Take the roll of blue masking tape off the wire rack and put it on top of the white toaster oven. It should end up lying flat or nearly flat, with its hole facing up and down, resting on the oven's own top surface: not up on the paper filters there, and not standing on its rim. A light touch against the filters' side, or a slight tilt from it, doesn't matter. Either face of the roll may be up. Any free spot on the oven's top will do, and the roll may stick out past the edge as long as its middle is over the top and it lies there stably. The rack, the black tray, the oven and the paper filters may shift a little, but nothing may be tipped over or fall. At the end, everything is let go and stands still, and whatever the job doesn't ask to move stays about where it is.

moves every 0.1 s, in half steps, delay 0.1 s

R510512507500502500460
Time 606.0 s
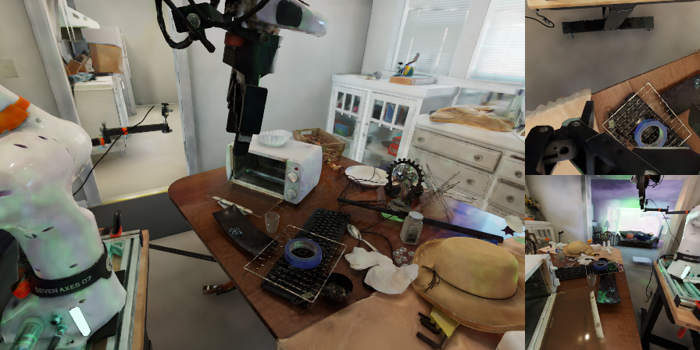C526 R491538350479598504477491597088e386467338

R516526515498504499460
R539556534498510496460
R556582552496514495470
R572608571498520493480
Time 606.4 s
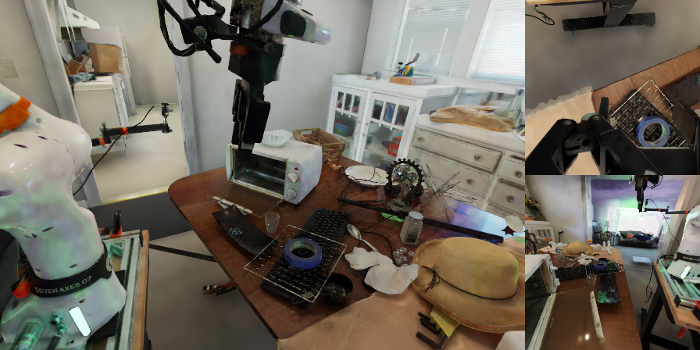C526 R495544353482598504480493598053e389466339

R582622581498524493491
R587632584498528493500
R590634584496532492500
R589636581496534492500
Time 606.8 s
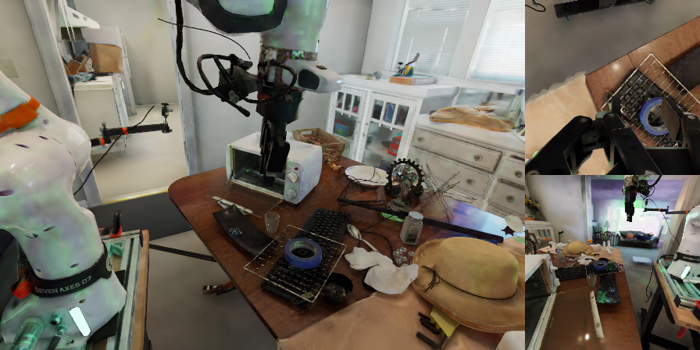C526 R507563364487599503491495600044e402464343

R588636580494536491500
R584640578496536492500
R581644575497534490500
R578650570497532490500
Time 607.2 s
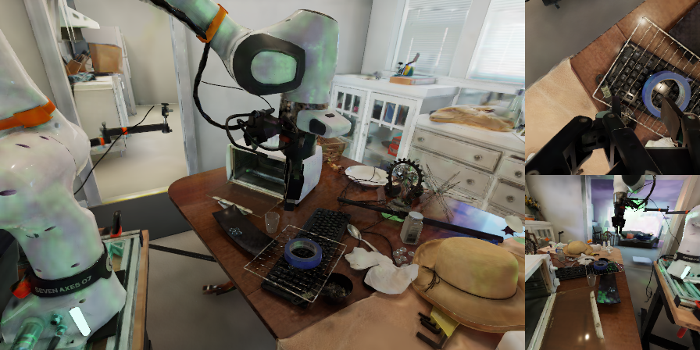C526 R521586377494600502510499600044e422464350

R574654565496532492500
R567656554498528493500
R563656546496524495500
R553640532496518495500
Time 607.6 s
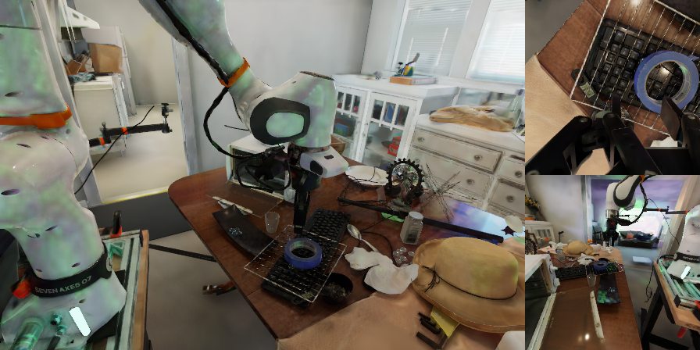C526 R527607384498600502522499597044e439468355

R543624522495514496500
R534592515495508496500
R528566509497504498500
R524536505
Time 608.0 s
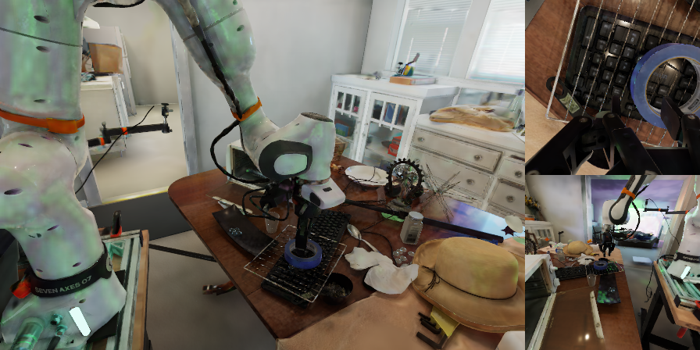C526 R530624387498600501527500596044e452475360

R522514501
R517500500
R516496499
R513496500
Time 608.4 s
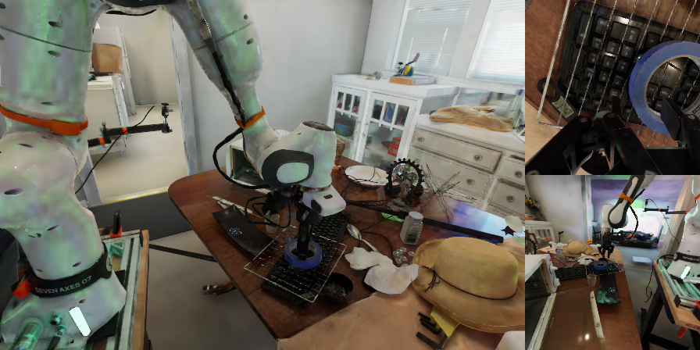C526 R531626387499600501527500596044e456477361

R510498497
R505500496
hold
hold
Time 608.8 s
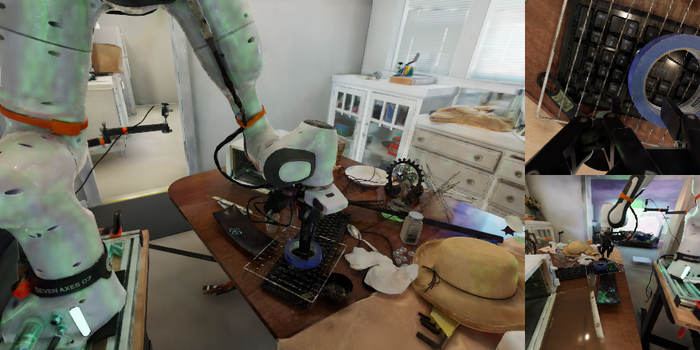C526 R533626387500600500528500596044e456477361

hold
hold
R493520502
R488538503
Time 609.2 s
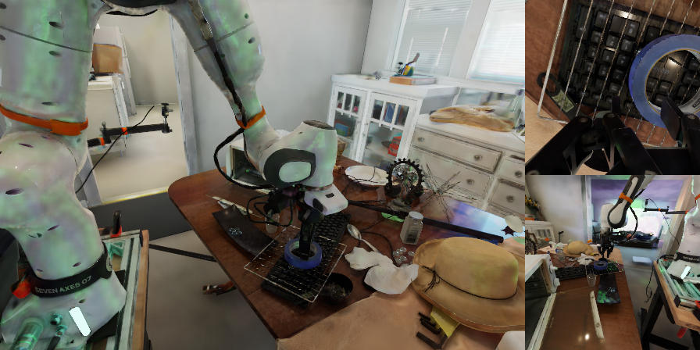C526 R532626387499600500528500596044e457477362

R489556502
R490566500
R492560497
R497548498
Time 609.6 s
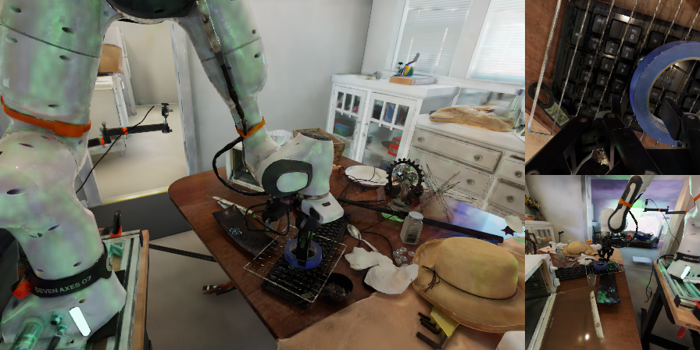C526 R531634387499600500528500596044e460480363

R501528498
R504512501
R504502501
R503496502
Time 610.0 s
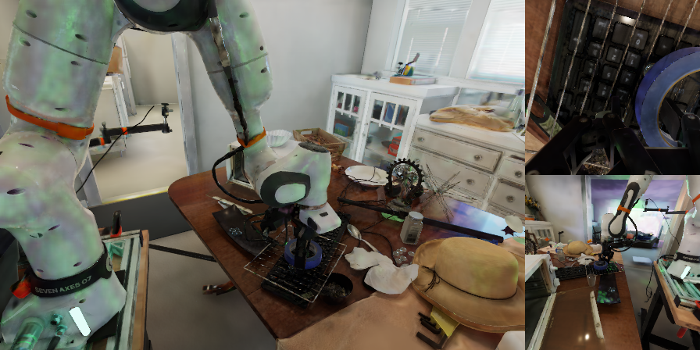C526 R531638387499600500528500596044e463483364

hold
hold
hold
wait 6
R497498498500500500460
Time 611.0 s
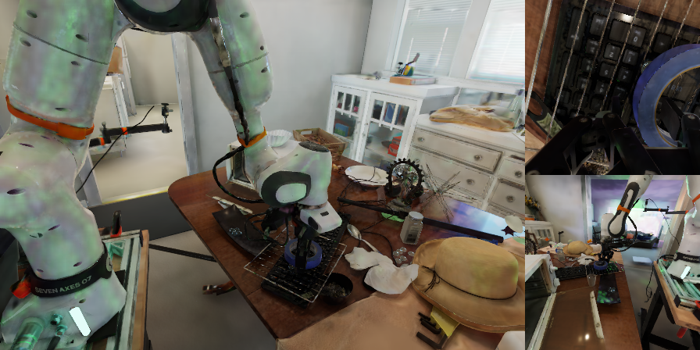C526 R531638387499600500528500596042e463483364

R497498498500500500460
R497498498500500500460
R497498498500500500470
R497498498500500500481
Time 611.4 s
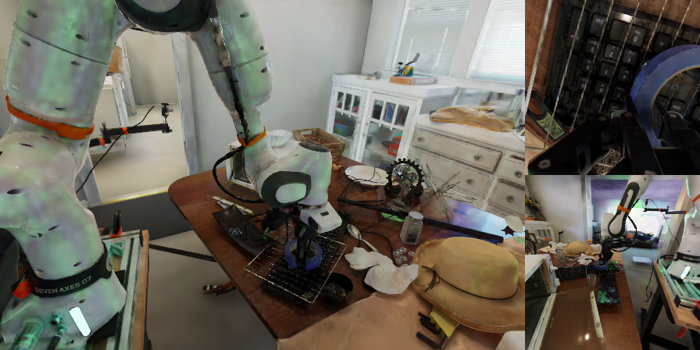C526 R531638387500600500528500596017e463483364

R497498498500500500482
R497498498500500500482
R498498499500500500482
hold
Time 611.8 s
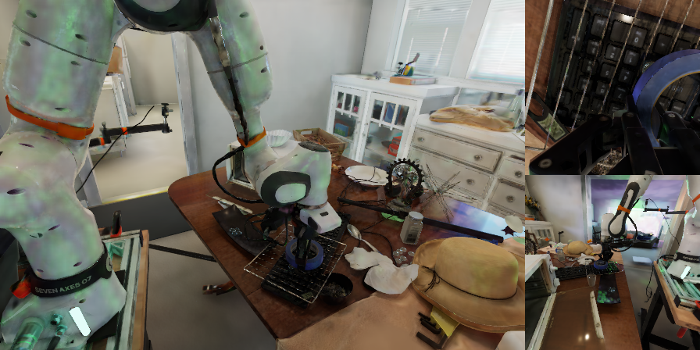C526 R531638387499600500528500596017e463483364

hold
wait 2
R502484501
R500468503
R500426510
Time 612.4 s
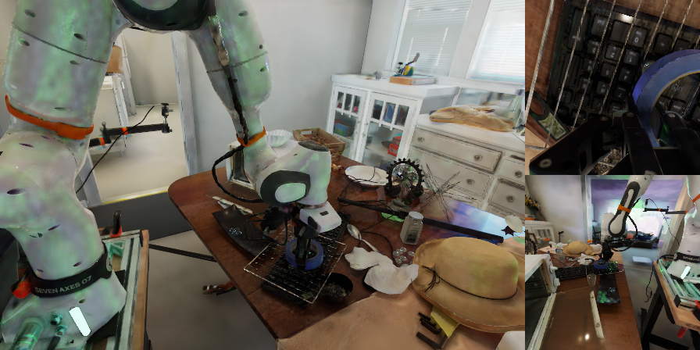C526 R531637387500600500528500596017e461481364

R495392516
R493356537
R489332554
R486330582
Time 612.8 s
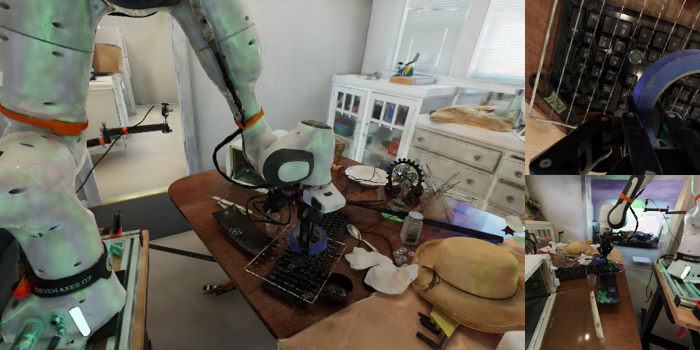C526 R532617392501600500528500596017e450474361

R489336602
R494356625
R500376642
R503404657
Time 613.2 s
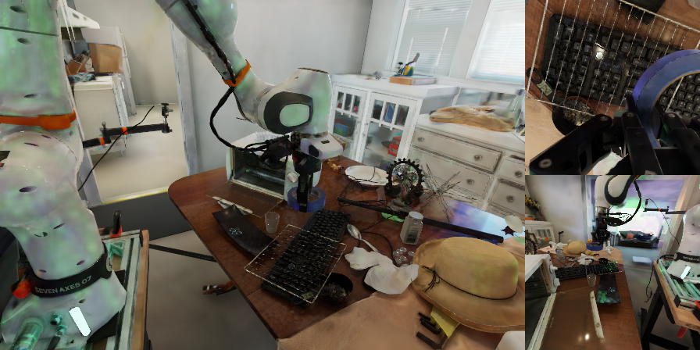C526 R531593410502600501528499596017e440469361

R509424666
R512444676
R516462684498500506490
R520482691498500506490
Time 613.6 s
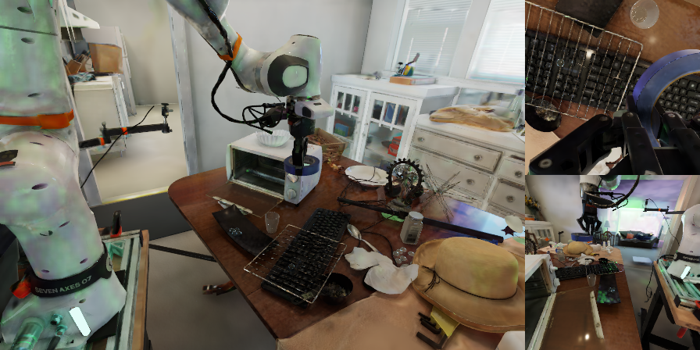C526 R530581435503600501527498596017e441471367

R523496697498500506490
R523514697497500508490
R525524695497500508490
R525536675497502508490
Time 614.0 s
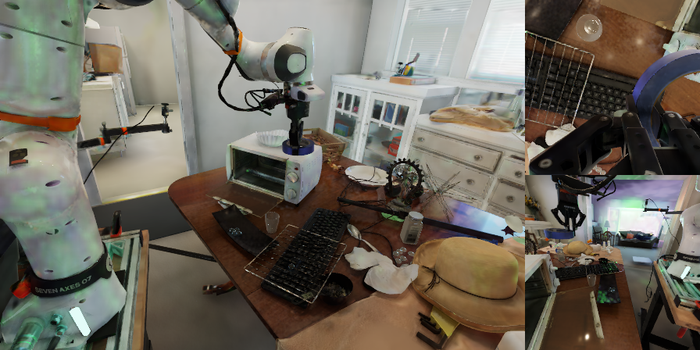C526 R530580458503600501527499596017e447477376

R524544655498502506490
R522546618500500507490
R519544589500500507490
R515532556500500507490
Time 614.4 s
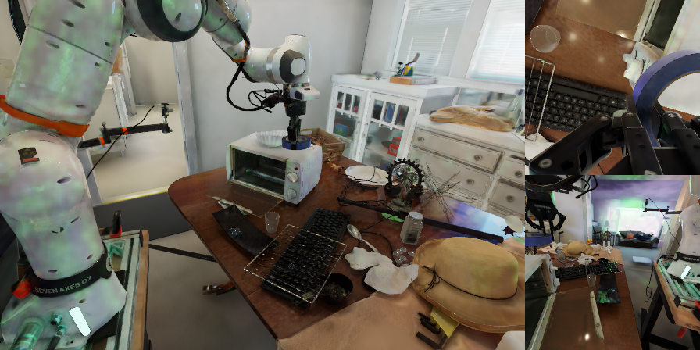C526 R531585476502600500528499596017e454486386

R514520535498500506490
R508512523
R504508518
R500508517
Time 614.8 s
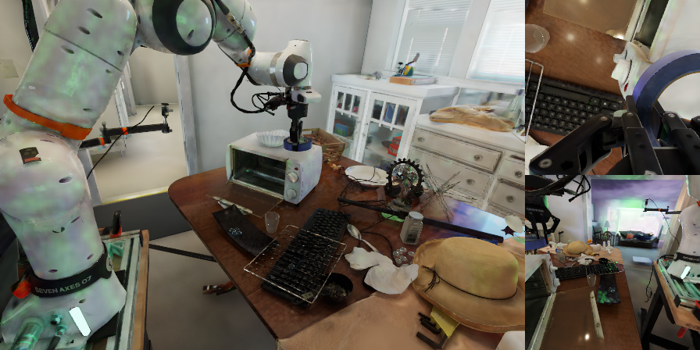C526 R533586478502600500528499596017e456490390

R498510516
R500510517
R502506514
R503502510
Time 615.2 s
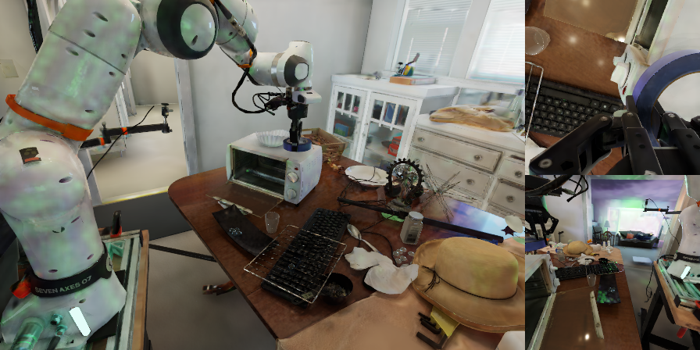C526 R533588480500600499527501596017e457492391

R502496504
R500494500
R498494499
R497498498
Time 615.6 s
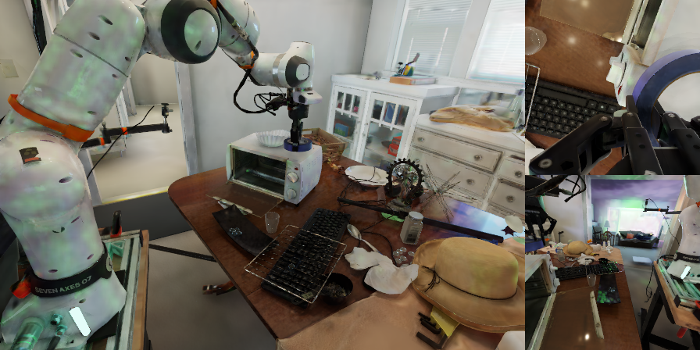C526 R534587481500600499528501596017e458493391

R497500498
R495500496
R495500496
R495500496
R495500496
R495500496
R494516501
R495530504
R495542506
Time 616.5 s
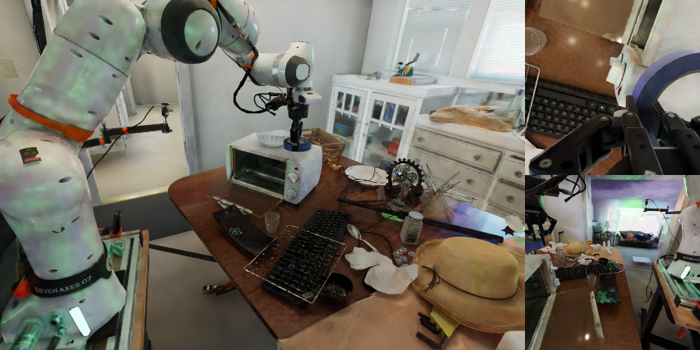C526 R533588481499600499527501596017e458494392

R499548512
R503544512
R505538514
R506524512
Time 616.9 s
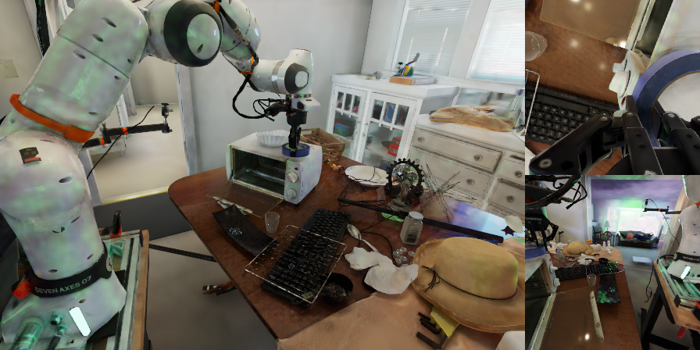C526 R532595481498600498527502596017e459495392

R506514512
R507508510
R507506510
R507506510
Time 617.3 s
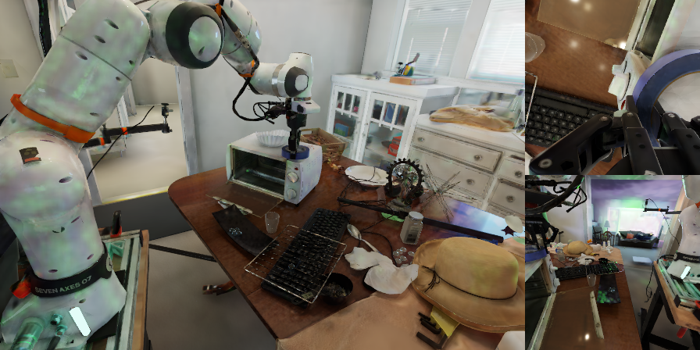C526 R532595481498600499527502596017e459496393

R504506508
R504506505
R503504502
hold
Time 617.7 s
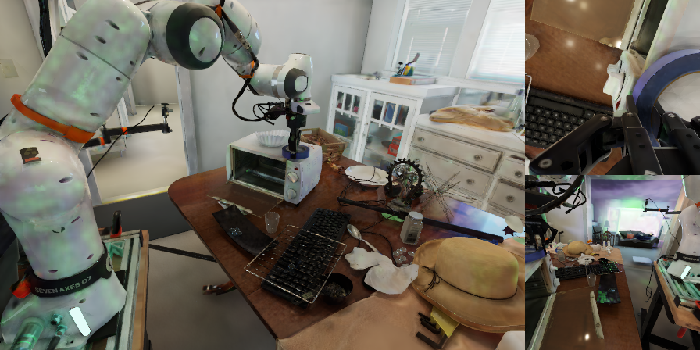C526 R532596482499600500528500596017e459496393

R504500498
R504498498
R502498497
R501498498500500500540
R501496498500500500540
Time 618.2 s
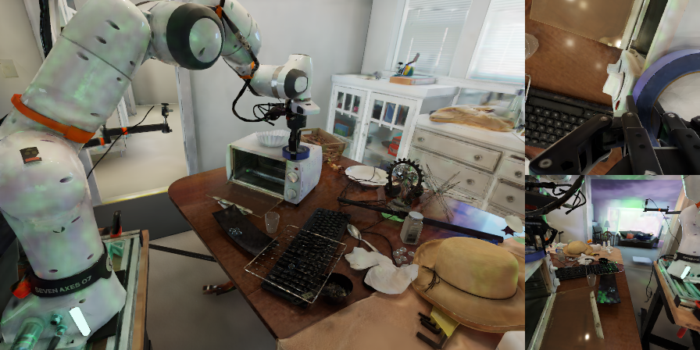C526 R533596482499600500528500596017e459496393

R500496500500500500540
R500496500500500500540
R498474499500500500540
R498452499500500500540
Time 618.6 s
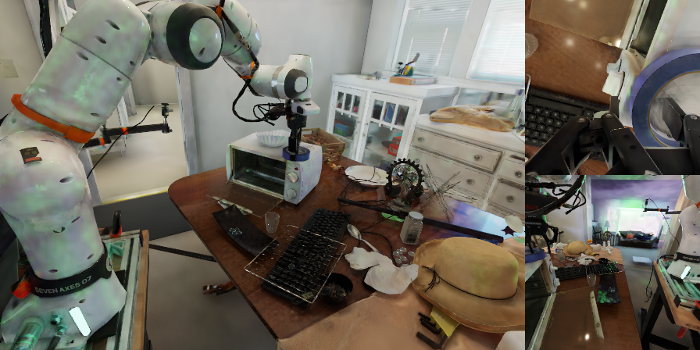C526 R533596482500600500528500596056e459495393

R491408488500500500532
R481370478499500502522
R457368453498500503512
R436380432
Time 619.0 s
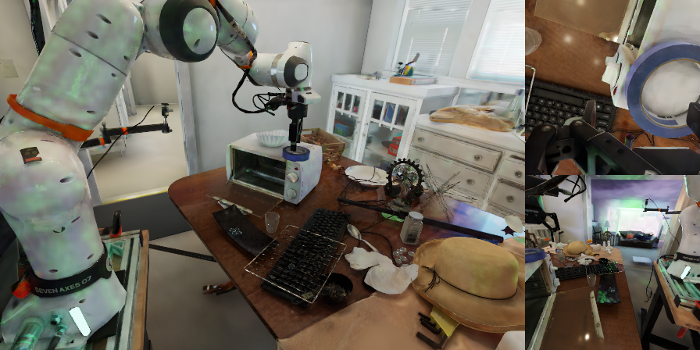C526 R533581481502600501528499596088e455490390

R428422429
R428458426498500506500
R444488441497500508500
R462504457500500507500
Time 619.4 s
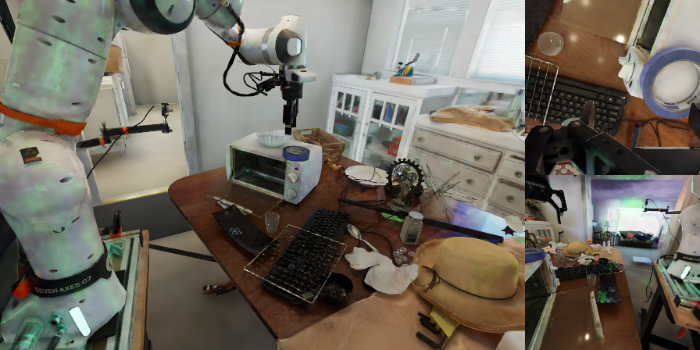C526 R526570474502600500528500596088e449482384

R476508475501500506500
R484508485
R487506490
R488504493
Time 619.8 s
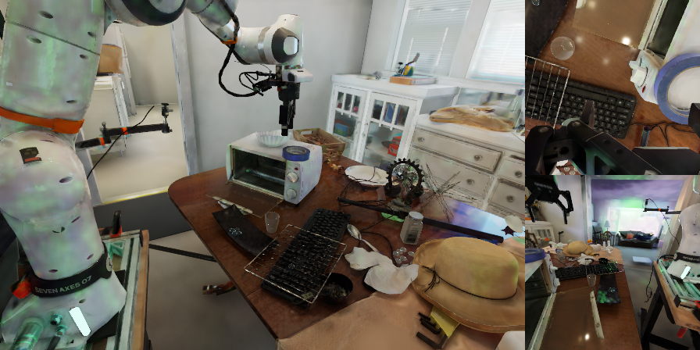C526 R524571472501600499528501596088e447479382

R492500494
R494498495
R496498499
R496498502
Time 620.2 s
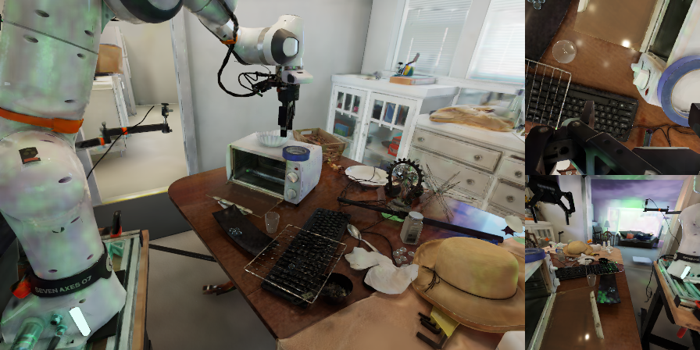C526 R523571470500600500529500596088e447478381

R498500503
hold
hold
hold
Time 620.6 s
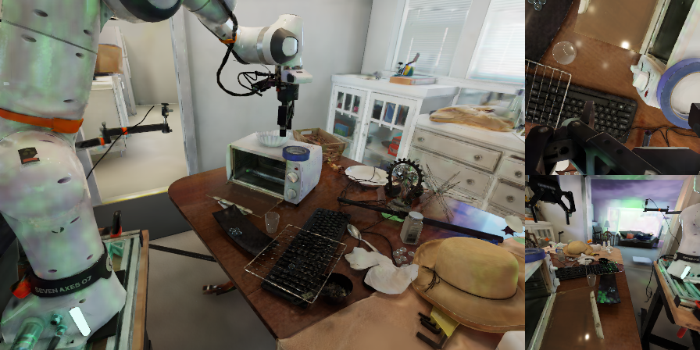C526 R522571471500600500528500596088e446478380

hold
hold
hold
hold
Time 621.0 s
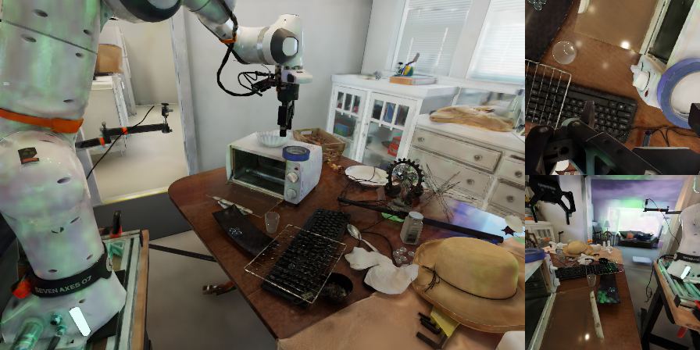C526 R522571470500600500528500596088e446478380

hold
hold
hold
hold
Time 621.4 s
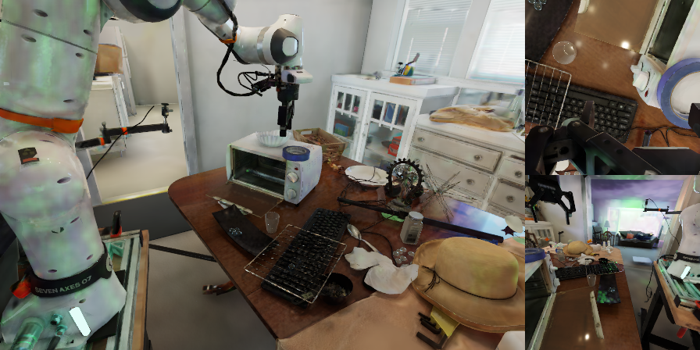C526 R522571471500600500528500596088e446478380

hold
hold
hold
hold
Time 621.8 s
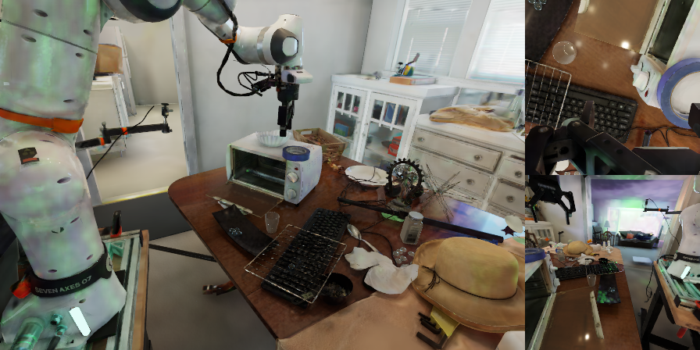C526 R522571471500600500528500596088e446478380

done
